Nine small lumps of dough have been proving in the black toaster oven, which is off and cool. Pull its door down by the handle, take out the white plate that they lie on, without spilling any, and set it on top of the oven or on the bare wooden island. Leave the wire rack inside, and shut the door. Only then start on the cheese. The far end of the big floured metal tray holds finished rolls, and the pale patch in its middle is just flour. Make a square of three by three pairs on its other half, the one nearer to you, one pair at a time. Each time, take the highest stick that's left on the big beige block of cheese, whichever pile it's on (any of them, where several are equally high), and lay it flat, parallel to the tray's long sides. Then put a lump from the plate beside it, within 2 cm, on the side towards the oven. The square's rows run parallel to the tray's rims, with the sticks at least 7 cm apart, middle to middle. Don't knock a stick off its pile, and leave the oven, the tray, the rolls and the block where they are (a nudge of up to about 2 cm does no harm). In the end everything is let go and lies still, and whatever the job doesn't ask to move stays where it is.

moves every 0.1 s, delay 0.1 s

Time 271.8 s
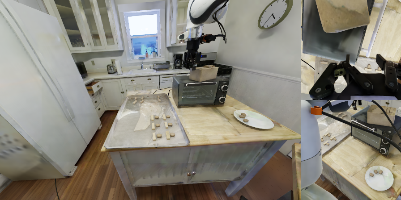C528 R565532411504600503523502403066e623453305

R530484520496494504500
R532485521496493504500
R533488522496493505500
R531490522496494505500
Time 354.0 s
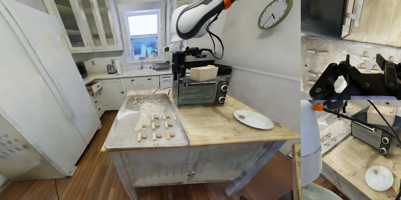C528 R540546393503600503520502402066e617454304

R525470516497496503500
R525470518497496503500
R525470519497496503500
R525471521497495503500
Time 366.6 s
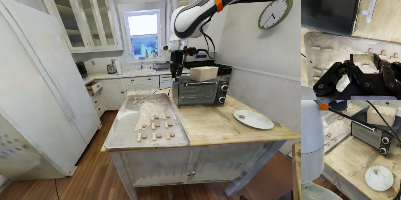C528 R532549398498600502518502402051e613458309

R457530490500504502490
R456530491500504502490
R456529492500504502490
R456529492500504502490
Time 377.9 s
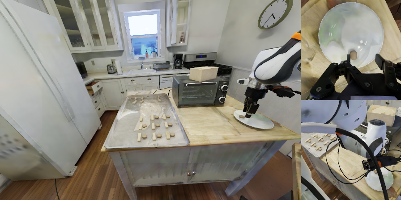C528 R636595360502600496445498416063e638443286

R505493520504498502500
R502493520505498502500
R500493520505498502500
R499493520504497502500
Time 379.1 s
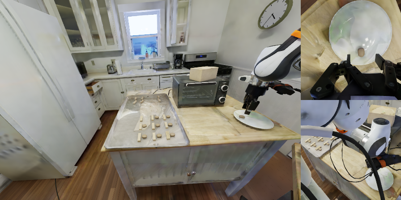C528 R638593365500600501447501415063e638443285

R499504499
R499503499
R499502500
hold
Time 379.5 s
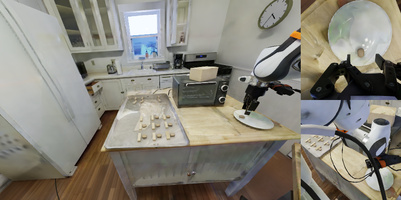C528 R637594365500600500447500415063e638443286

hold
hold
hold
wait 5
R500505499500499500467
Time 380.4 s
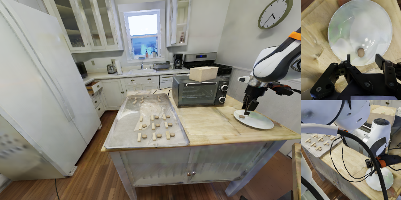C528 R637594365500600499447500415063e638443287

R500512498500498500467
R501517498500497500470
R501520499501496499479
R501519501501496499489
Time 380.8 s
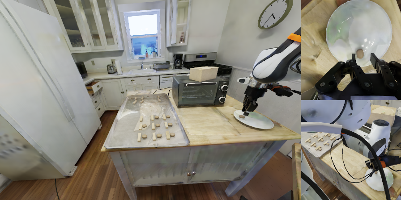C528 R637597364500600498448498414031e638444289

R502515501502497499500
R502512502502496499500
R503511503502496499500
R503511502502496499500
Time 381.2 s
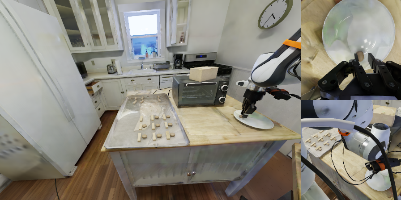C528 R637600363499600498450498414030e638445293

R504512502502496499500
R504511503502496499500
R504508503502496499500
R504506503502497499500
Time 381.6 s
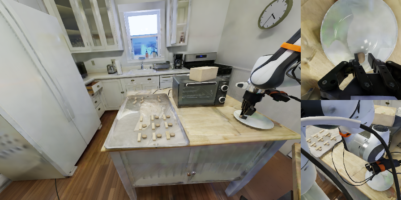C528 R637603363499600498451498413030e638446294

R504504503502497498500
R504503504502498498500
R504502504502498498500
R504502503
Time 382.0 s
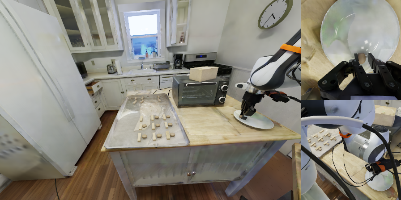C528 R637603364500600499453499412030e639446295

R503502501
R502501500
hold
hold
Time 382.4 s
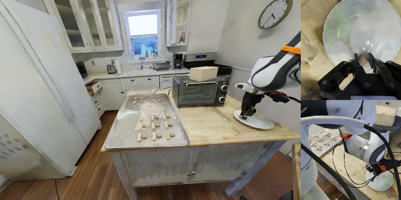C528 R638604364501600499453500412030e639446296

hold
hold
R499499500500500500470
R499499500500500500470
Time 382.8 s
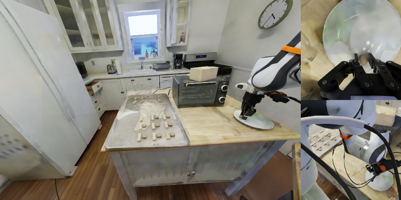C528 R638604364501600499453500412029e639446296

R499499500500500500472
R499499500500500500482
R499499499500500500485
R499499500500500500485
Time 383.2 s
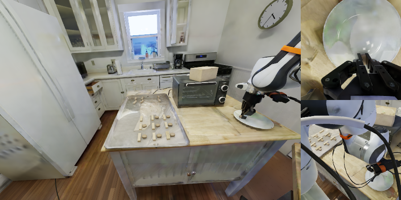C528 R638604364501600499453500412014e639446295

R499499500500500500485
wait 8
R499477500
R497455500
R483452500500499501490
R468456499500497501490
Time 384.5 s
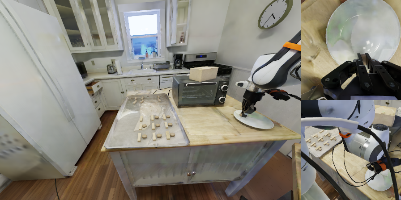C528 R638597366502600500452501412014e638444291

R458468497500496501490
R452483495499496501490
R451493495498496501490
R450499497498496502490
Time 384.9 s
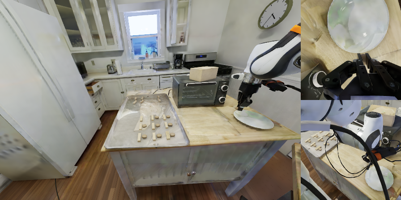C528 R625588366502600502457502410014e635442282

R450501499498496502490
R449501501497496501490
R449502502497496501490
R448504503497496501490
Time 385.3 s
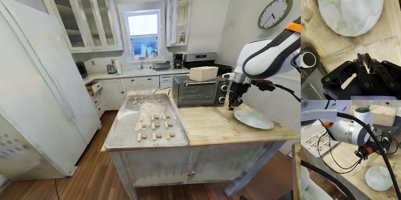C528 R610587366501600502462503408014e633442282

R448505504497496501490
R449506503497496501490
R449506504497496501490
R449506504497495500490
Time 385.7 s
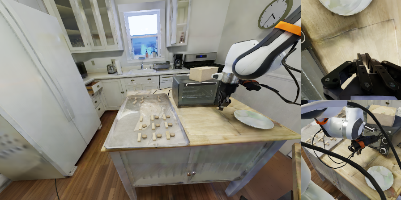C528 R595587367500600503466503406014e630443285

R450506504497495500490
R450507505497495499490
R450507505497495499490
R450507505497495499490
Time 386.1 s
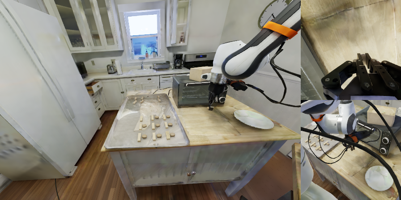C528 R581586367500600502471502404014e626445289

R449508505497495499490
R449508506497495499490
R449508506497495499490
R449508506497495499490
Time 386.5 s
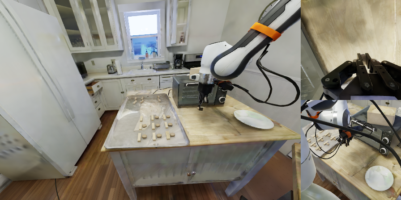C528 R566586368500600502476502403014e622447294

R449508506498495499490
R449509505498495499490
R449509505497495499490
R449509505497495499490
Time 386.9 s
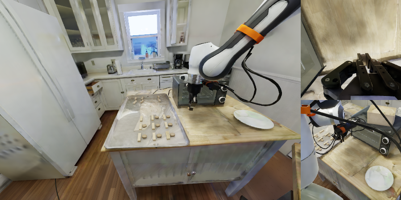C528 R551586369500600502481502402014e618451299

R449509506497495499490
R448509506498495499490
R448510506498495499490
R448510506498495499490
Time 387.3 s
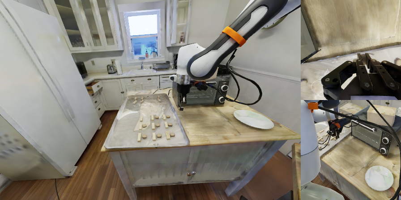C528 R538586370500600502485502401014e613454303

R448510506497495499490
R448511506497495499490
R448511507497495499490
R448511507498495499490
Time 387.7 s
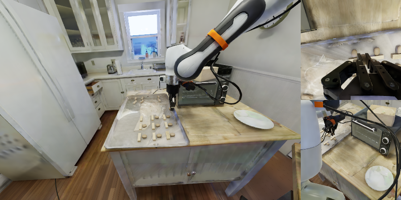C528 R522585371500600502491502400014e605461308

R447512507498495499490
R447512507498495499490
R447512507497495499490
R447512507497495499490
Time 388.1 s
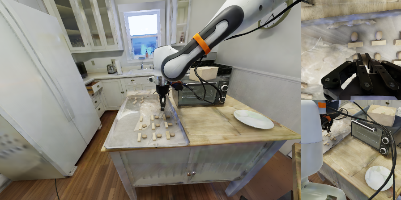C528 R507586372500600502497502400014e598469311

R448512508497495499490
R449519508498496500490
R451526508498497500490
R456531508498497499490
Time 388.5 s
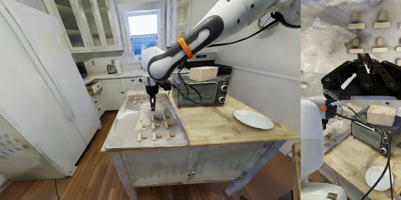C528 R493586372500600502501502400014e590478314

R468528508498498499490
R480531508
R490532508
R496532508
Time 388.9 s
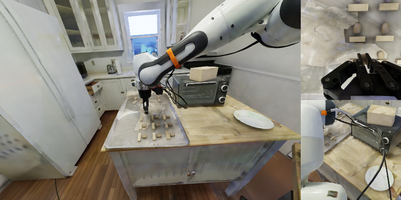C528 R484592373499600501502501400014e584488315

R499530507
R499526505
R499523504
R499521504
